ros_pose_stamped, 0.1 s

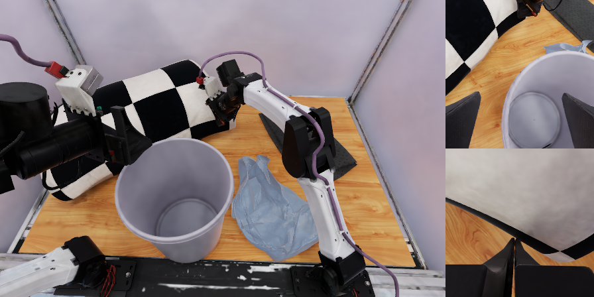R 485 6 94, 36 48 -80, 80 -60 0, 0. L 196 174 341, 81 -44 -38, -39 -90 19, 87. Camera -124 -25 712, 62 1 -78, 3 -100 1
right_pose: {position: {x: 0.4851, y: 0.0061, z: 0.0941}, orientation: {x: -0.847, y: -0.427, z: -0.283, w: 0.141}}
right_gripper: {position: 0.0000}
left_pose: {position: {x: 0.1961, y: 0.1736, z: 0.3415}, orientation: {x: 0.823, y: -0.116, z: 0.522, w: 0.192}}
left_gripper: {position: 0.0874}

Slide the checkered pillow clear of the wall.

right_pose: {position: {x: 0.4881, y: 0.0023, z: 0.0933}, orientation: {x: -0.852, y: -0.418, z: -0.283, w: 0.138}}
left_pose: {position: {x: 0.1961, y: 0.1736, z: 0.3416}, orientation: {x: 0.823, y: -0.116, z: 0.522, w: 0.192}}
